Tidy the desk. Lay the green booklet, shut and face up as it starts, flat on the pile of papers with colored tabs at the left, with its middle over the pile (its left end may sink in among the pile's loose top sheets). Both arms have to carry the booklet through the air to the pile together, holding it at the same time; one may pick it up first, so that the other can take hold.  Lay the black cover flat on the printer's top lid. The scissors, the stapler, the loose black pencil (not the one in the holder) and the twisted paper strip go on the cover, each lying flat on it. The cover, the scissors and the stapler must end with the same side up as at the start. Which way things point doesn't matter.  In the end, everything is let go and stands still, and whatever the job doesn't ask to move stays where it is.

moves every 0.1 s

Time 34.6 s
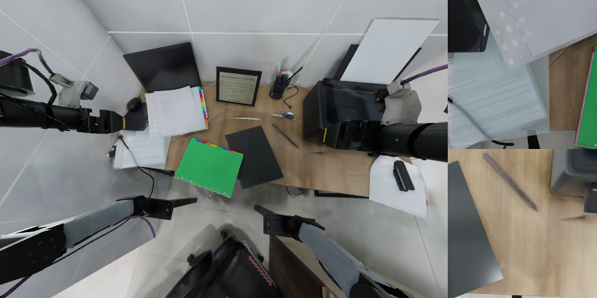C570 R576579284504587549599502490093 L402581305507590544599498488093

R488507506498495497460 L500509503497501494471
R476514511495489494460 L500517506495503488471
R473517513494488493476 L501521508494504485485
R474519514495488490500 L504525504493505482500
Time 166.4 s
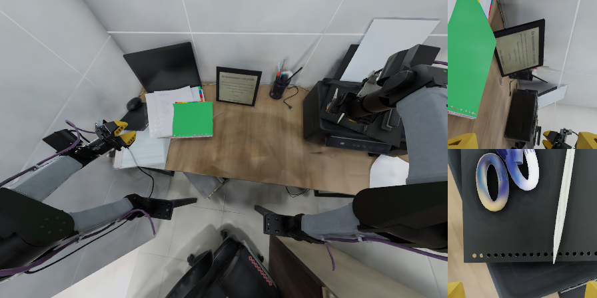C570 R604607319522590537586501448062 L395608316567518572509402516050

R501470494507500497500
R501470494507500497500
R501470495507500496500
R501472496506500497500
R501480497504500497500
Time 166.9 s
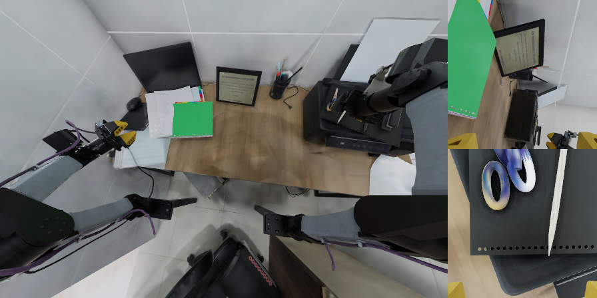C570 R603601318524588541586501448062 L395608316567518572509402516050

R502491500
R502496502
R502497503
R502497503
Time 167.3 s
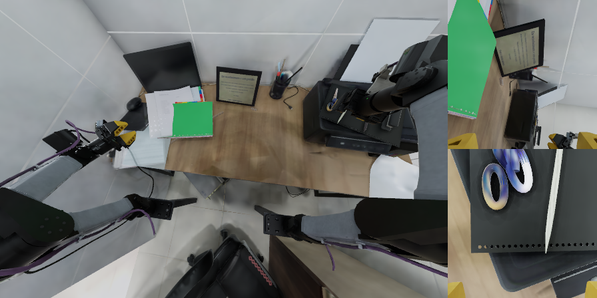C570 R603600317524588542585501448062 L395608316567518572509402516050

R502499502
R501501502
R501502501
R501502501
R500503501
R500503501
R500503501
R500502501
R500502501
R500502501
R500502501
R500502501
R500502501
R500502501
R500502501
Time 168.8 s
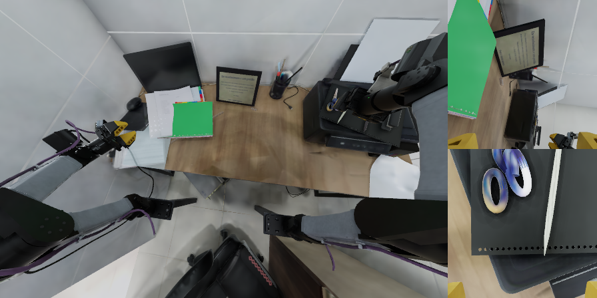C570 R604599317525587542585501448062 L395608316567518572509402516050

hold
hold
hold
hold
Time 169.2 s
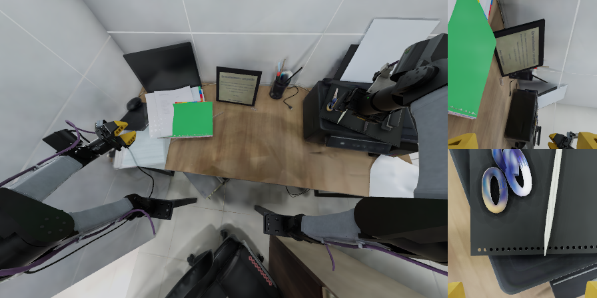C570 R604599318525587542585501448062 L395608316567518572509402516050

hold
hold
hold
hold
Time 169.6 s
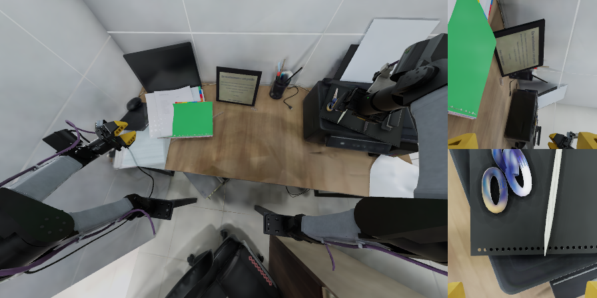C570 R604599318525587542585501448062 L395608316567518572509402516050

done
